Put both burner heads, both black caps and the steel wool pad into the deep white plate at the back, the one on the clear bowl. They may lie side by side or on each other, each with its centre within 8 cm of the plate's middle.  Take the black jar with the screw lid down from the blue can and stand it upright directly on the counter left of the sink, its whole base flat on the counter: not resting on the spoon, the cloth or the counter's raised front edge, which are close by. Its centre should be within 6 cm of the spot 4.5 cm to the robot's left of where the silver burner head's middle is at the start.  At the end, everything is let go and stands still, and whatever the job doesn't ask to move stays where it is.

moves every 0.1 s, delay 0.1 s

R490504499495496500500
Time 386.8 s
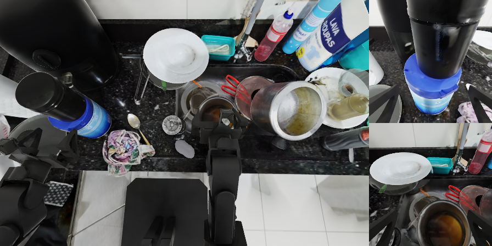C575 R520615292499537593600500501099e534638182 L407612274500534594600499500099e357621179

R479508498490491499500
R470506500489488499500
R464504501489485498500
R464507500487485497500
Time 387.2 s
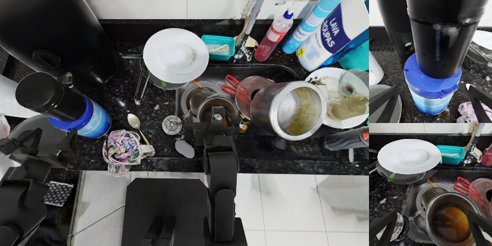C575 R513619291489550586599501512099e534638186 L407612274500534594600499500099e357621179

R466510500486485496500
R464509501487485496500
R466510501487485494500
R465512500487485494500
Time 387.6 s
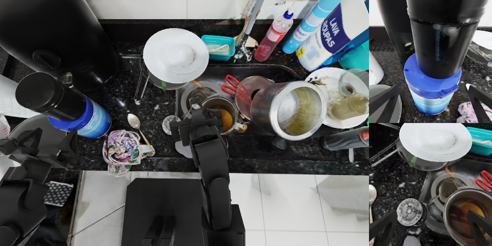C575 R500622290476566571595502530099e535636195 L407612274500534594600499500099e357621179

R466512500488485493500
R468517499487485493500e513487532
R472521500487486493500e517485532
R488517501492491492500
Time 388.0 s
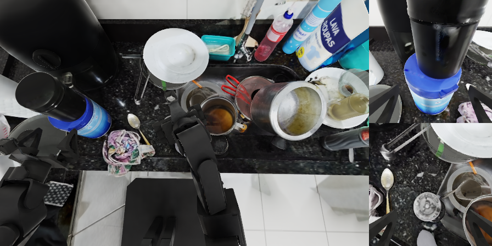C575 R487627289469579553588502548099e536634206 L407612274500534594600499500099e357621179

R494518500494493494500
R492521497493492495500e517489513
R494522498493492494500e521486517
R499517501495494493500
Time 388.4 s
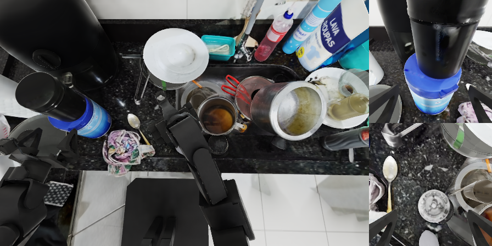C575 R484634289469585542582502557099e540630212 L407612274500534594600499500099e357621179

R498514500496496496500
R496513498497496497500e515488512
R497512498497496497500e519485513
R503511500498495494500
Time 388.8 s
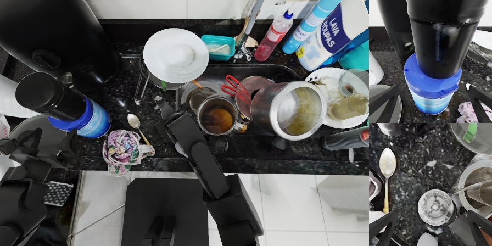C575 R482638289470588537580502560099e545627216 L407612274500534594600499500099e357621179

R501510500498497497500
R498511498497497497500
R499509498498497497500e516486512
R499506499e516486512
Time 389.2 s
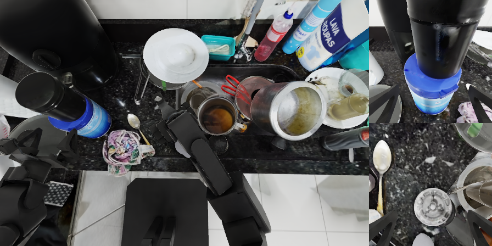C575 R482641289470589534578502562099e548624218 L407612274500534594600499500099e357621179

R505503500500498496500
R501502499
R499503498
R499503498
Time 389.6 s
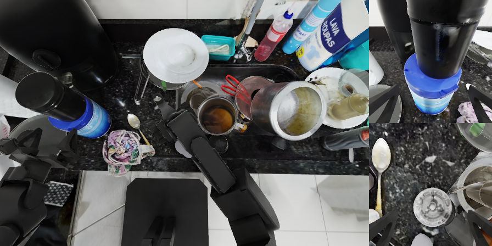C575 R483641289472590533577501563099e551621221 L407612274500534594600499500099e357621179

R499503498
R500502499
hold
hold
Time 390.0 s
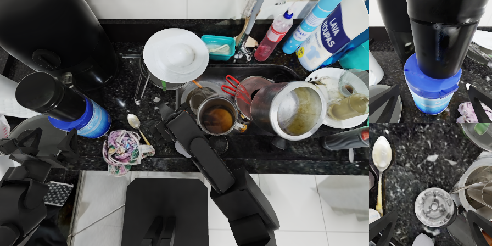C575 R483642289472590533577501564099e551621221 L407612274500534594600499500099e357621179

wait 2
R502506501
R502513501
R503519499
R503521497e509495500
R502520495e511493501
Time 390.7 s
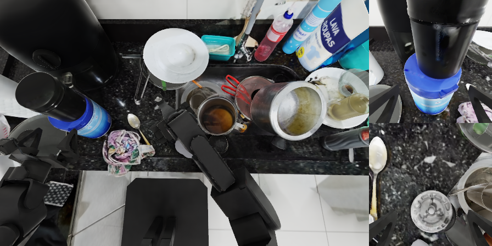C575 R483645291471589534577501564099e552621221 L407612274500534594600499500099e357621179

R504516495
R501507501
R498506501
R498508500
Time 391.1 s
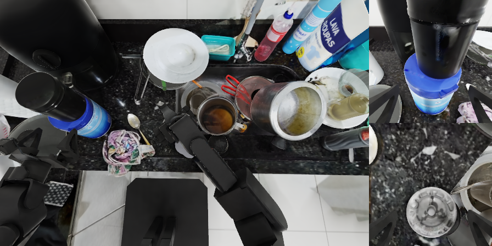C575 R484650290472590533577501564099e555619221 L407612274500534594600499500099e357621179

R498509499e504495504
R498507499e505494505
R501505500
R501503503
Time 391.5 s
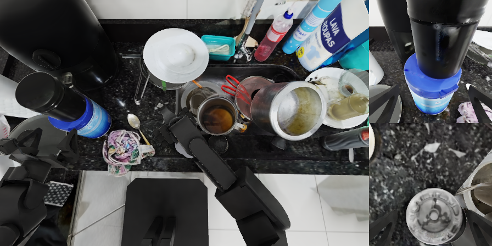C575 R483653289472590532577501564099e556618222 L407612274500534594600499500099e357621179

R499502501
R499501499
R498500499
R498500499
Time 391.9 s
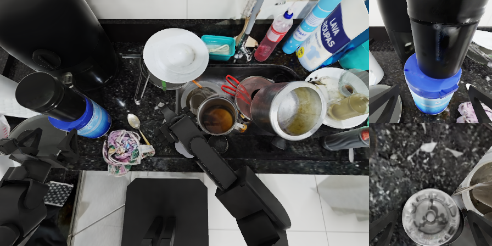C575 R484654290472590532577501564099e556618222 L407612274500534594600499500099e357621179

R498500499
R498500499
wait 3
R499500499500500500460
R499500499500500500460
R500501499500500500473
R500501499500500500482
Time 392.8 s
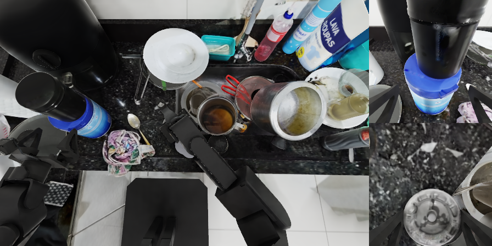C575 R484654290472590532577501564076e556618222 L407612274500534594600499500099e357621179

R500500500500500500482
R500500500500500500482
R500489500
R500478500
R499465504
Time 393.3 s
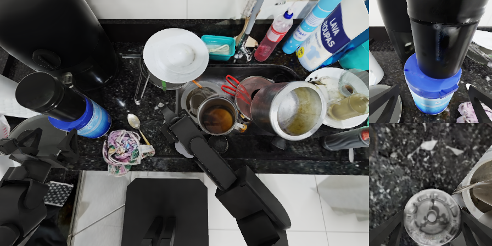C575 R484653289474591531577501564076e556617223 L407612274500534594600499500099e357621179

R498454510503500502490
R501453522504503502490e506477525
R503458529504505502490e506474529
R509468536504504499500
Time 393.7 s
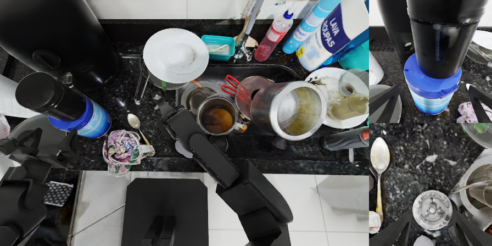C575 R483640292472591532579502562056e556614228 L407612274500534594600499500099e357621179

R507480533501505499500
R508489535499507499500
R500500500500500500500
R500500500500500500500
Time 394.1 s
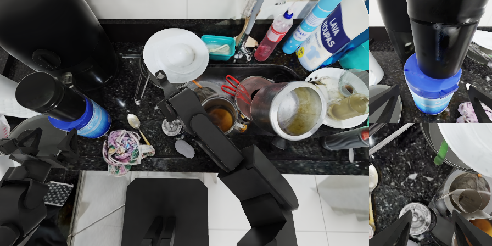C575 R486633303476590536582499558057e556607235 L407612274500534594600499500099e357621179

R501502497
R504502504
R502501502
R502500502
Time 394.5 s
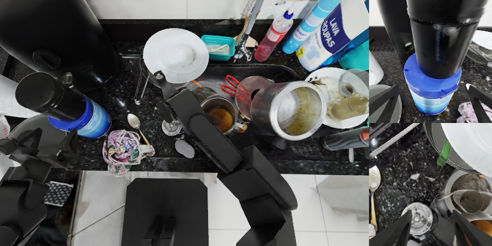C575 R485633302476590535581499558057e556607235 L407612274500534594600499500099e357621179

R502500502
R502500502
R502500502
hold
R501499501
R500498501
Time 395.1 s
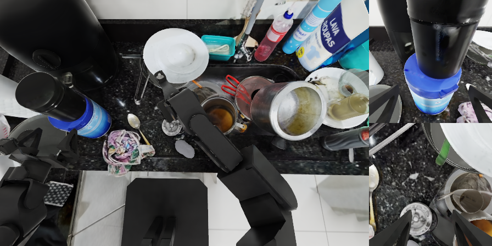C575 R485634302476591535582499558057e556607235 L407612274500534594600499500099e357621179

hold
R499505493500501500540
R499512486500501501540
R496520475500501501530
R495529465498501501510e510508482
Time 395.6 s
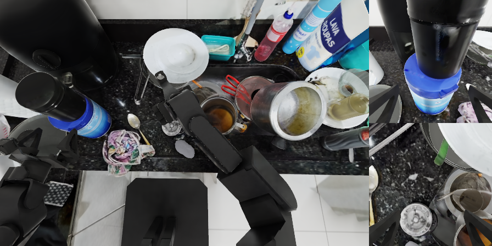C575 R485635301476590536583499556093e556608234 L407612274500534594600499500099e357621179

R496522472e511499491
R498518477499497498500
R496517481
R495521478
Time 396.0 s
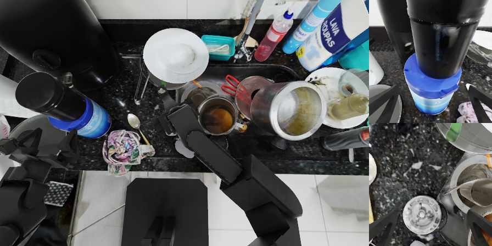C575 R485641294476590537584500554099e559609231 L407612274500534594600499500099e357621179

R497524482
R499519489499500500500e504499497
R500517493e504497500
R502517492498499498500
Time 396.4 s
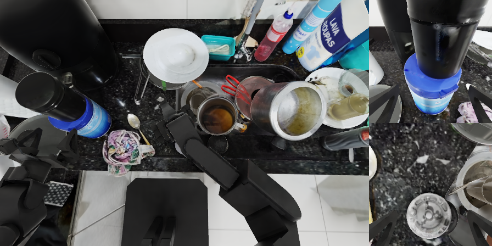C575 R483647291475590537584501554099e559611228 L407612274500534594600499500099e357621179

R502510497
R501510496
R500512496
R500514495
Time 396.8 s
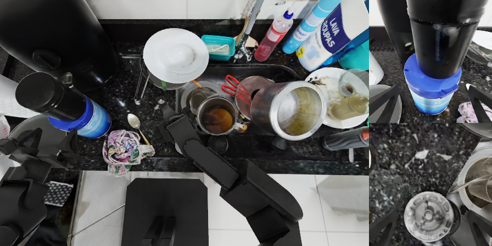C575 R484650291476590537584500554099e559611229 L407612274500534594600499500099e357621179

R500514495
R499512494e501499501
R499510493e501498501
R500508493
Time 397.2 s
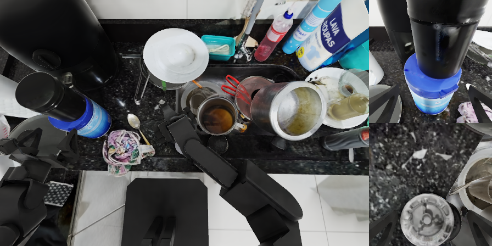C575 R483652291476590537584500554099e559611229 L407612274500534594600499500099e357621179

R502504497
R502504497
R502504497
R502503497
R501502498
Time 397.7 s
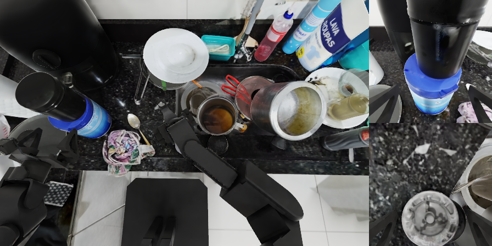C575 R484653290476590536584500555099e559611229 L407612274500534594600499500099e357621179

R499501499
R499501499
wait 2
R499501499499499500460
R500501499499500500460
